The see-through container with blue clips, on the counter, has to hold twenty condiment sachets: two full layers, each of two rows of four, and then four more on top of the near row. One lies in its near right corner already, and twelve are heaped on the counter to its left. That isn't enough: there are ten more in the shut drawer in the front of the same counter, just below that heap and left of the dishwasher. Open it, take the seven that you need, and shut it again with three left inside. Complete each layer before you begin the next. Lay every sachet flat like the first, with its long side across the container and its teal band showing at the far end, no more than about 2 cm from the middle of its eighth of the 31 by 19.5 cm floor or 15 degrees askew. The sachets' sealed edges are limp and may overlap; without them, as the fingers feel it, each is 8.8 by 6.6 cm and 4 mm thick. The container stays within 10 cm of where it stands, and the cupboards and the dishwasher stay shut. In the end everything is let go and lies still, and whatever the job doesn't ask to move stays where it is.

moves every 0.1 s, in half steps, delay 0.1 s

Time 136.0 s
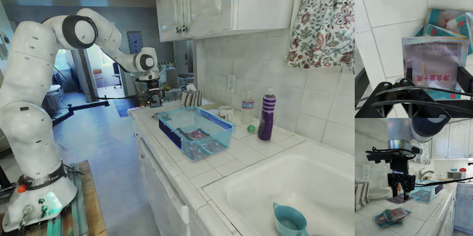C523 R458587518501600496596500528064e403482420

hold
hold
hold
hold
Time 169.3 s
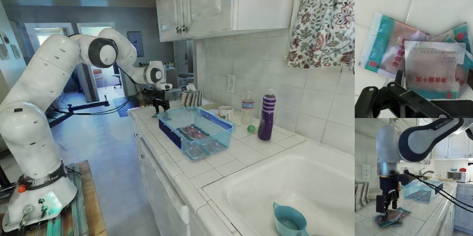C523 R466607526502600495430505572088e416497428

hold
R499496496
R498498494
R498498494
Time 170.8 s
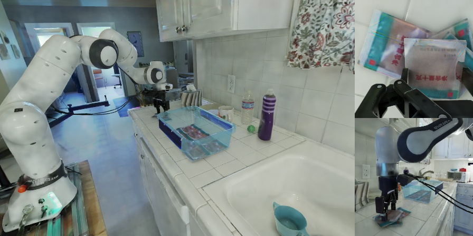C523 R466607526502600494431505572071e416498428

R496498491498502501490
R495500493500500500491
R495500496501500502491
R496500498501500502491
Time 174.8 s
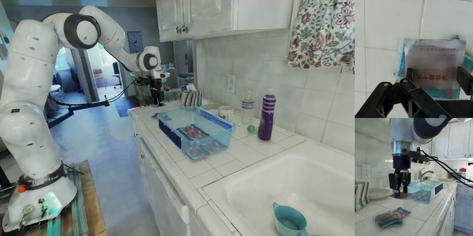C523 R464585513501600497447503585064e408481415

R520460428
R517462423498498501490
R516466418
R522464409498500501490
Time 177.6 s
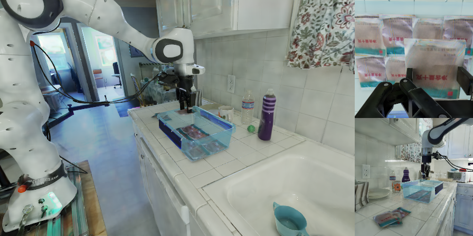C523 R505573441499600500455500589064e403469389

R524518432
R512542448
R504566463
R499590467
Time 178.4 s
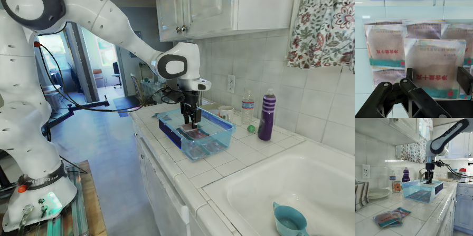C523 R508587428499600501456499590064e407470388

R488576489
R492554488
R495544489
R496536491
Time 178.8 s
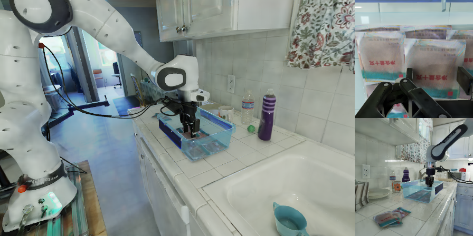C523 R506597427499600501457499590064e410472389

R496534491
R496534491
R498530490
R499528491
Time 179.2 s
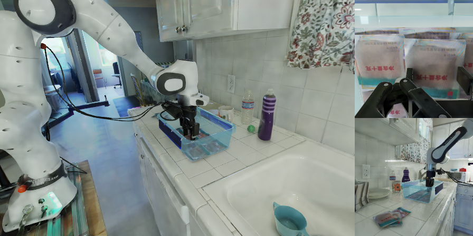C523 R506601427499600501457499590064e412473389

R499526491
R499526491
R499524491
R499518491
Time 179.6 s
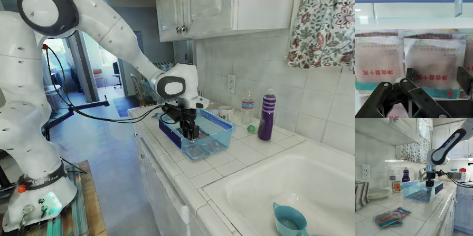C523 R505604427499600501457498590064e413474389

R499514491
R499510491
R499508491
R499506491
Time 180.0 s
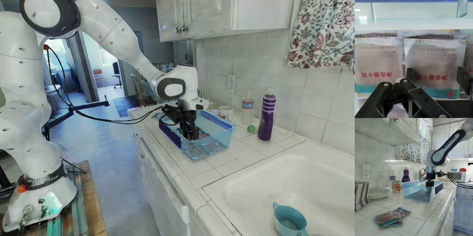C523 R505605427499600501457498590064e414474390

R499506491
R499506491
R498504494
hold
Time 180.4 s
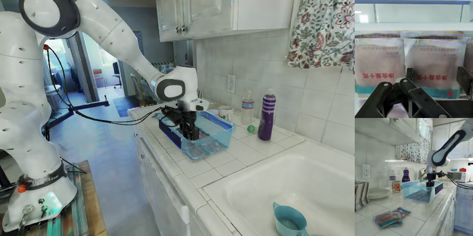C523 R505606426500600501455499589064e414474390

hold
hold
hold
hold
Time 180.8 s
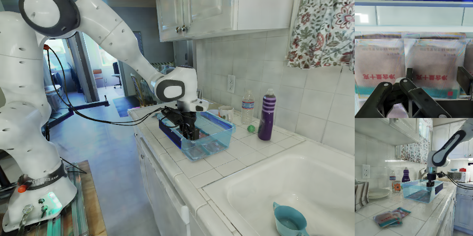C523 R505606426500600501455499589064e414474390

hold
hold
hold
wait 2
R500496500500500500514
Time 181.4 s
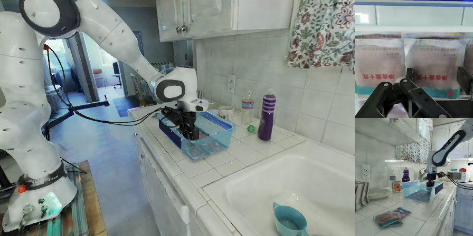C523 R505606426500600501455499589064e414474390

R500496500500500500507
R500498500500500500507
hold
hold
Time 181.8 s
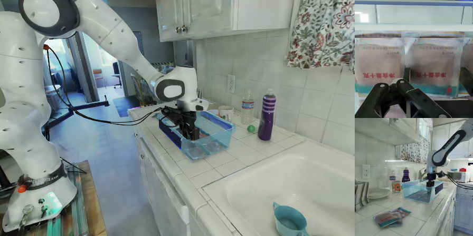C523 R506606426500600501455499589071e413474390

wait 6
R500482500
R502466499
R507422503
R513382505
R521350512
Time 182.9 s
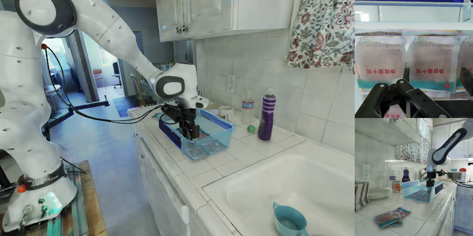C523 R506601426501600501455499589071e411473389

R523336518
R510360539500490500517
R497392558501480502517
R482438573499464503514
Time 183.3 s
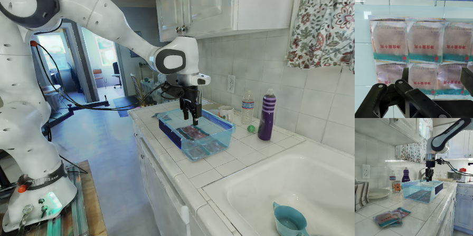C523 R508578428502600501453500588078e404469387

R477468576499454503505
R475490576497448502500
R475498573497444502500
R477498572497444502500
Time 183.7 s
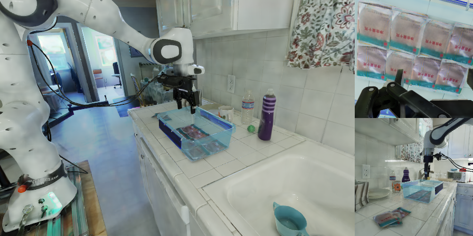C523 R504572440502600501435500576088e401468388

R478498571497442502500
R480500572497442502500
R482500573496442501500
R482502576496444501500
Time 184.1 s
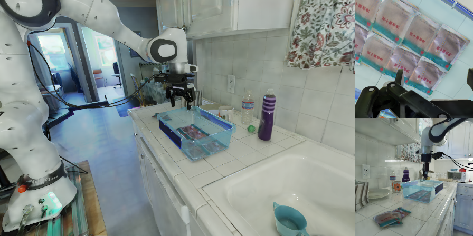C523 R498572450501600501416501554088e400468390

R483504577497444502500
R483504577497444502500
R485504576497442502500
R485502576497442502500
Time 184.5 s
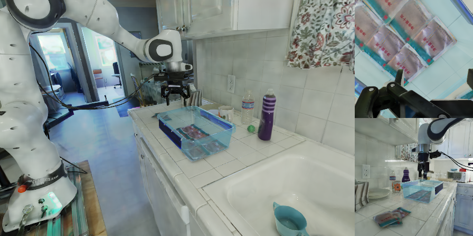C523 R493572461502600500404502528088e400468393

R484502579497442502500
R484502579497442502500
R483502580497444502500
R484504582498444504500
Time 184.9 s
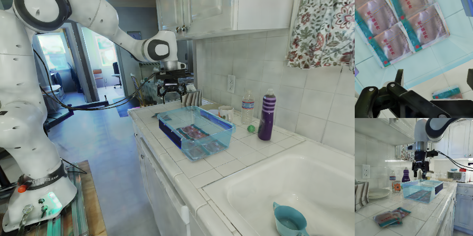C523 R488571471502600499400502499088e401469396

R484504582498444504500
R485504581496442505500
R485506581496442505500
R485510583498442504500
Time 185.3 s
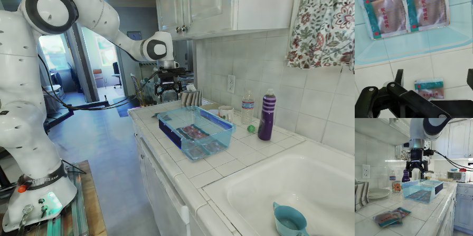C523 R483571482502600498405501470088e403471399

R485516583498444504500
R484522582498444504500
R484526582498444504500
R485532581498444504500
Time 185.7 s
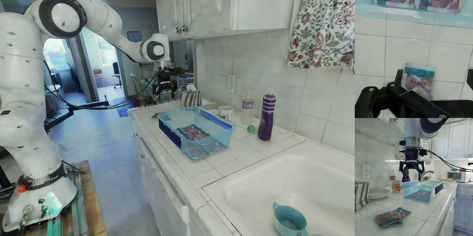C523 R478573492502600497417500444088e406474403

R487538580498444504500
R487542577497444507500
R487544577497444507500
R487546577497444507500
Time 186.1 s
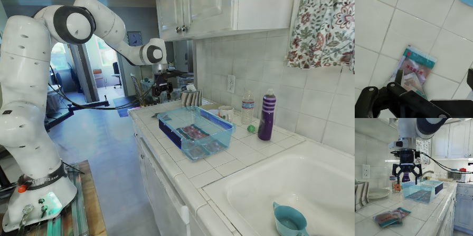C523 R473578502503600496436498423088e409478408

R487546577499444506500
R487546577499444506500
R487546577499444506500
R486546578499444506500
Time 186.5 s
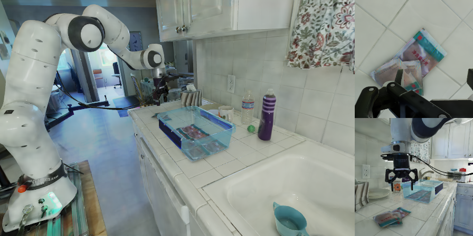C523 R469585511503600495461496408088e413483414

R486546578497444507500
R486546578497444507500
R486548578498444508500
R488554574498448508500
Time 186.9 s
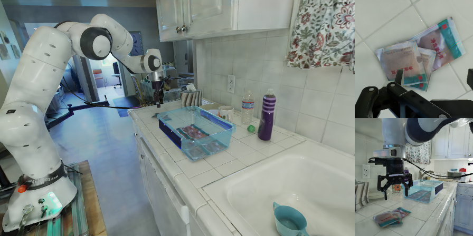C523 R465591520503600494490494401088e416489419

R491556565500454507500
R498550553500464507500
R505548538502478506500
R508542529501490504500
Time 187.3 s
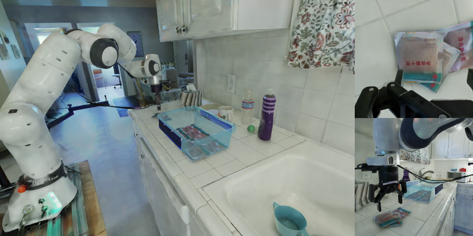C523 R462598527503600493513493401088e418496425

R510538522
R509534520
R509530520
R509528520
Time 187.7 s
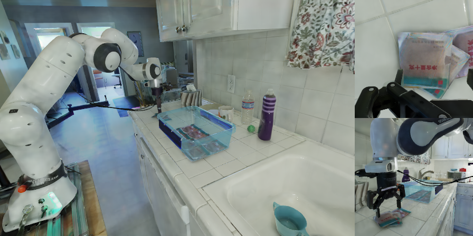C523 R462603528502600492516492402088e419499427

R508528522
R509528523
R510526522
R510520522
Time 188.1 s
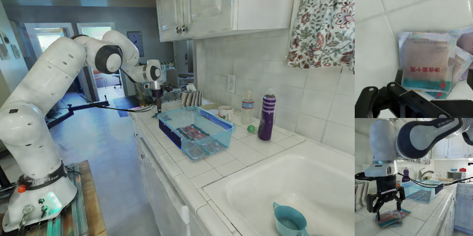C523 R462606528502600491516491402088e420501427

R512516521
R511512519
R511510519
R511510519
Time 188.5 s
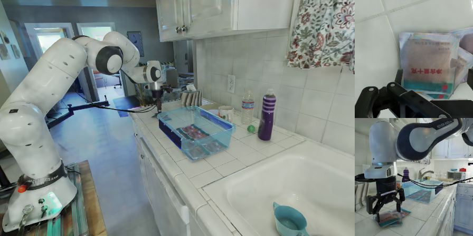C523 R462607528502600492516491402088e420502428

R511510519
R509510516
R506508513
R503504508
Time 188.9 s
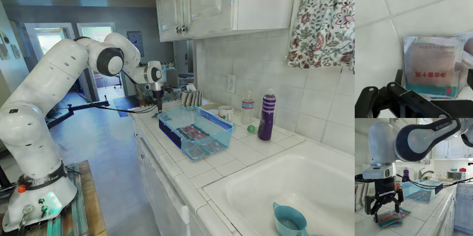C523 R463608530502600493516493402088e421503428

hold
hold
R499496498
R499496496
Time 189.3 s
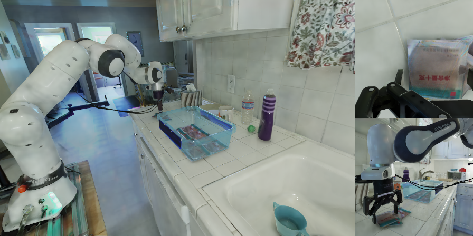C523 R463608531502600494516494401088e421504429

R499498496
R499498496
R499498496
R499498496
R499498496
R499498496
R502500492
R505502489499498498500
R505502489
R502502489
R500502490497498499468
R499502491497500499468
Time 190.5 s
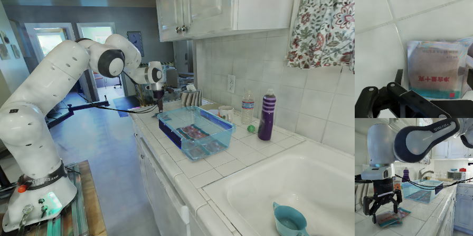C523 R464608531502600494517493402087e421504429

R499502491498500501470
R499502491498500501480
R499502491498500501490
R499502491498500501491
